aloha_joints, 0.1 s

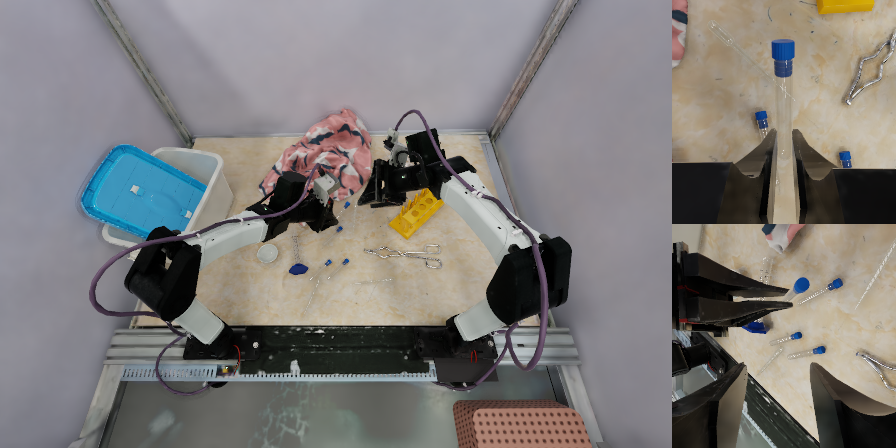R joints 19 90 77 -39 -35 22, 323 -87 203, 29 71 -64, 26 -71 -66, 45. L joints -34 95 56 2 24 4, 327 7 106, 38 -75 -55, -81 -55 19, 10. Camera -107 -23 859, 48 3 -87, 0 -100 -3
[-0.593, 1.658, 0.983, 0.037, 0.418, 0.070, 0.12, 0.334, 1.568, 1.347, -0.680, -0.608, 0.387, 0.51]

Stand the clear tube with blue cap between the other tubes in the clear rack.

[-0.543, 1.692, 1.044, 0.185, 0.528, 0.055, 0.00, 0.367, 1.716, 1.428, -0.613, -0.588, 0.414, 0.50]
